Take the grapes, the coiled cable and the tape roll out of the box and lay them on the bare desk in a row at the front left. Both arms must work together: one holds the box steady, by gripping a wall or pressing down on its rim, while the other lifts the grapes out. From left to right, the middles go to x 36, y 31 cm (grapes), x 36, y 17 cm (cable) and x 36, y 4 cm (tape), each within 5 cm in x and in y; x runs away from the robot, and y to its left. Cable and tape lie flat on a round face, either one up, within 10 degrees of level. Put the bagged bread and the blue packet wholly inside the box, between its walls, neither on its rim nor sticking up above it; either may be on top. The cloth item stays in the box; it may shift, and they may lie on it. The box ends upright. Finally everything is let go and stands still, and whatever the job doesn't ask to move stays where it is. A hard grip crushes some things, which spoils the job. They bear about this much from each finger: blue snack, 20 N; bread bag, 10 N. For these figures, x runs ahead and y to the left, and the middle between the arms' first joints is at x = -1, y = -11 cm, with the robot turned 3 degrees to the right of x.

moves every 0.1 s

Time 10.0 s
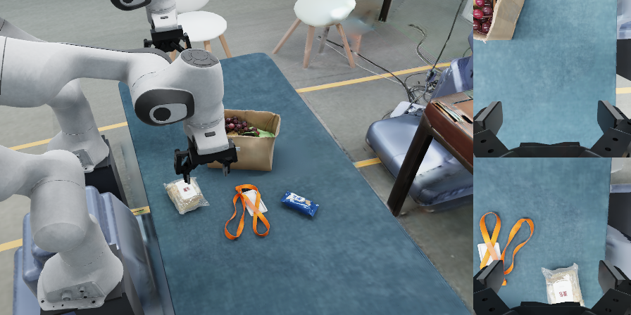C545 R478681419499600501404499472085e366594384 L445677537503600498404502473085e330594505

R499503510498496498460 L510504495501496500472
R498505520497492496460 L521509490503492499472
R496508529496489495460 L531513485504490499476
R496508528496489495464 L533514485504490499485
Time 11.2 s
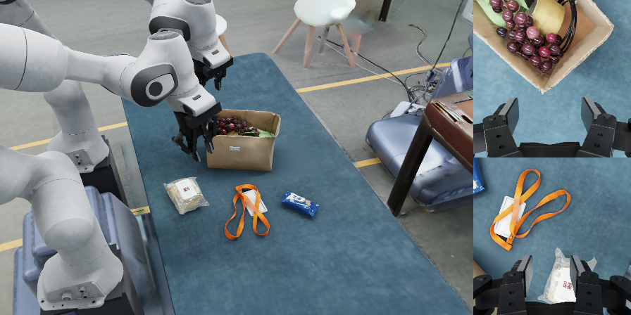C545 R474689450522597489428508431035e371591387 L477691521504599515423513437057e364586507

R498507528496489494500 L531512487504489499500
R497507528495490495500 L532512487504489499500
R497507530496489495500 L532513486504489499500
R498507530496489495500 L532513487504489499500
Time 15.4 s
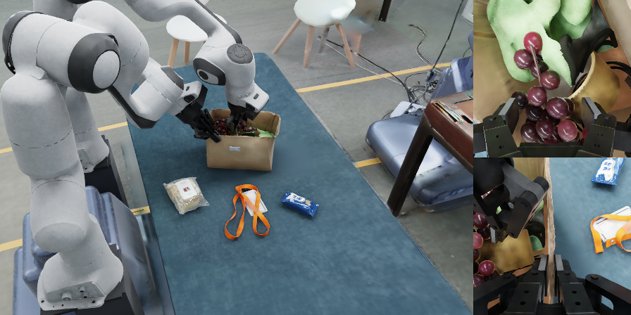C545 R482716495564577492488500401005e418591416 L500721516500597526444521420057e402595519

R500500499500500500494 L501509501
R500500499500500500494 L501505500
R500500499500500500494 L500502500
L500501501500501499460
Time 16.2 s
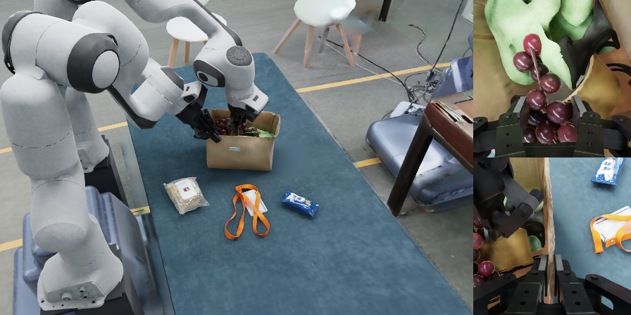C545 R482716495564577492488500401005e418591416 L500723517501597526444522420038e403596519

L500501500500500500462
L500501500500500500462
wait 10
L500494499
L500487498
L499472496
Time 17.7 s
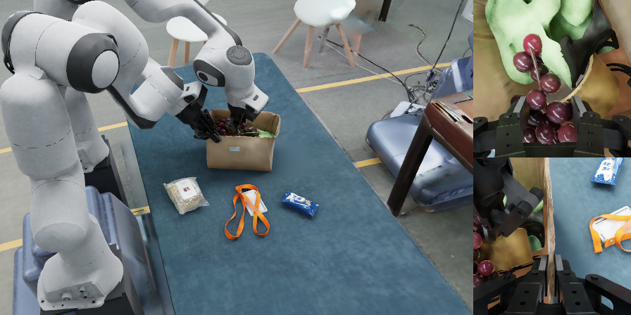C545 R482716495564577492487500401005e418591416 L500721516501597526444522420038e402595519

L500459496
L500450494
L499451493
L497451496
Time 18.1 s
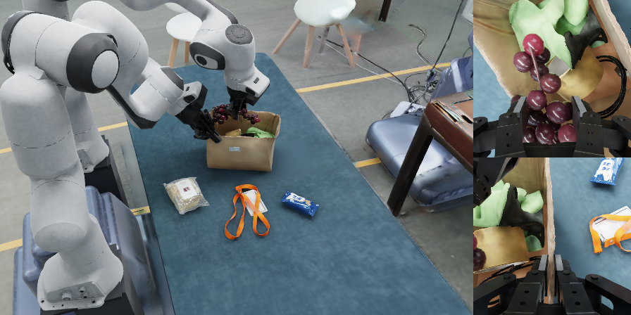C545 R482716495564576492487500401005e418591416 L500703514501597526444522420038e393591515

L494449499498499500490
L486464511496497500490
L479480521494496500490
L476492526494496499490
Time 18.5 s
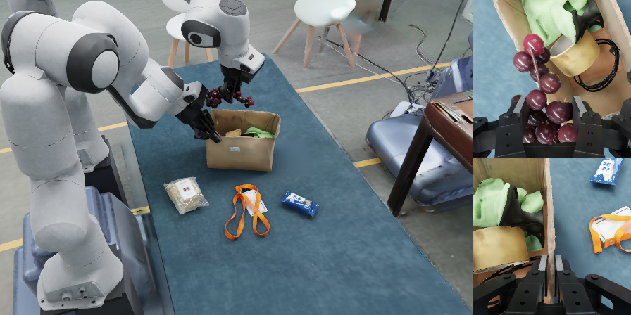C545 R482716495564576492487500401005e418591416 L494692520500598521448517417038e382588513

L478494523493497498490
L477494521493497498490
L475498525493496499490
L485499517496497499490
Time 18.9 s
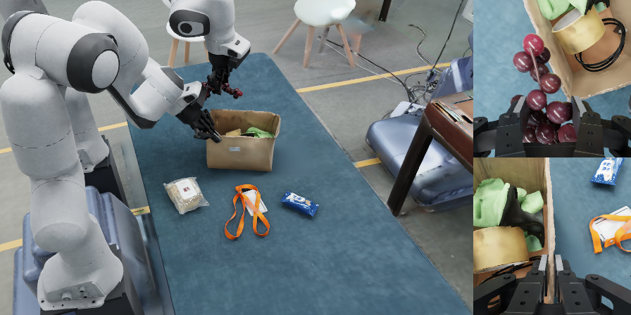C545 R482716495564576492487499401005e418591416 L485691530500599512453511412038e374586511

L486499515496498499490
L484500515495497499490
L475503527493495499490
L484500519496498499490
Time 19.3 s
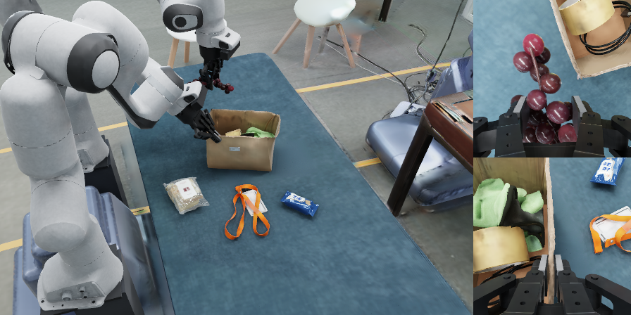C545 R482716495564576492488499401005e418591416 L478693539500600505458504409038e369586512

L487502513496498499490
L485505514494496499490
L476509526492495499490
L485503518496498499490
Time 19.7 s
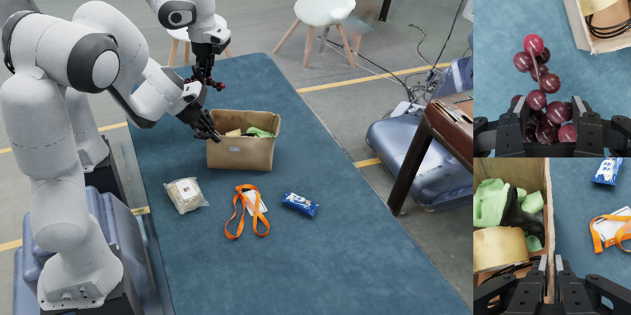C545 R482716495564576492488500401005e418591416 L470697547500600497463497407038e367586513

L489504512496498499490
L487508512495497500490
L478514525493495500490
L487508518496498499490
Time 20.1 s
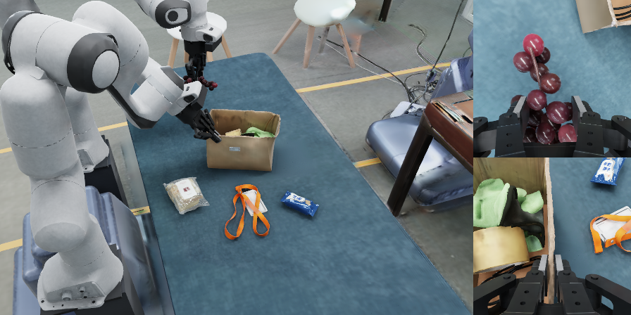C545 R482716495564576492488500401005e418591416 L463702555500600490468491406038e367586514

L492507512496498499490
L488510513495497500490
L480517524493496500490
L488509517496498499490
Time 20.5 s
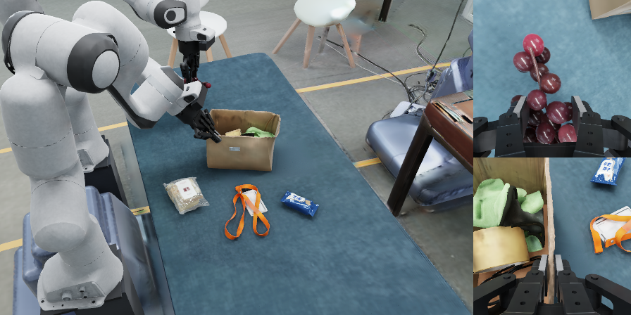C545 R482716495564576492488500401005e418591416 L457708562500599483473484405038e370586518

L491507512496498499490
L488509514495496500490
L480516525493495500490
L488510518495498500490
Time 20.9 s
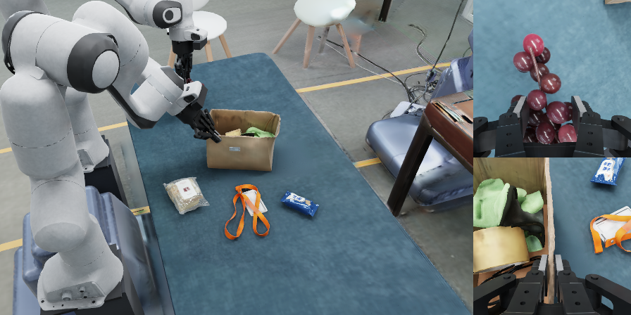C545 R482716495564576492488500401005e418591416 L450714570500597476479477405038e373587522

L493506512496498499490
L491508514495497500490
L481515525493495500490
L488510518495498499490
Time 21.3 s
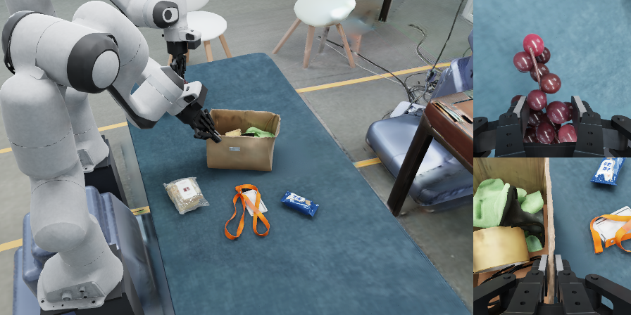C545 R482716495564576492488500401005e418591416 L444720577500595470484470406038e377588527

L494508513496498499490
L492511512495497499490
L485518521494496500490
L490524516496498499490
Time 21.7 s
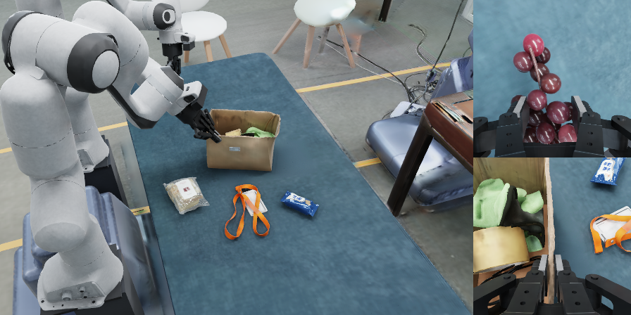C545 R482716495564576492488500401005e418591416 L438727583501593464489464407038e382590534

L501521505
L505520500499500499490
L503517502
L503512502
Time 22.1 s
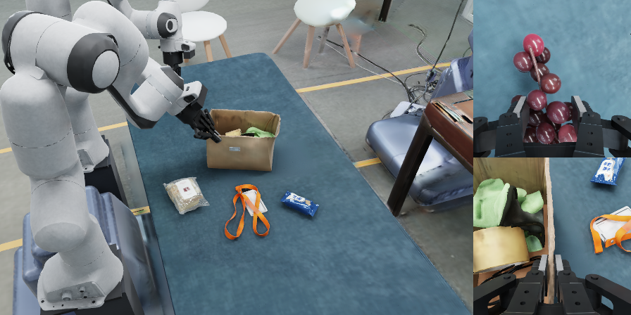C545 R482716495564576492488500401005e418591416 L437735584501593462489462408038e388593539

L504508501
L504506500
L504505501
L504502500
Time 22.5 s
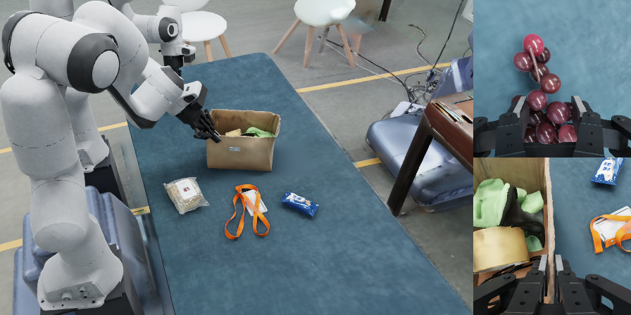C545 R482716495564576492488500401005e418591416 L437740584501593462489463408038e391595541

L504501500
L504502500
L504505501
L504504501
